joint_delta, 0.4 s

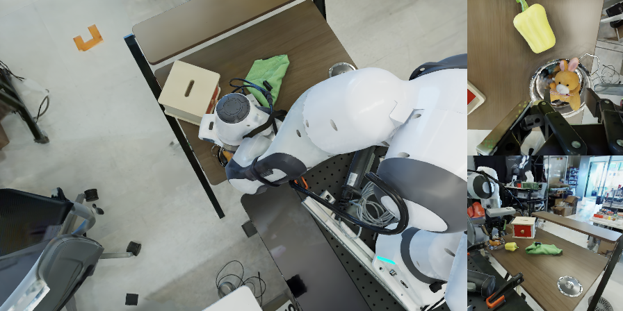R joints 28 35 2 -127 -5 160 -62, 454 267 66, -2 -1 -100, -100 -10 2, 51. Camera 240 385 1043, 20 -11 -97, -46 -89 0

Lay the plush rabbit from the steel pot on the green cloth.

R502532494495494553503499
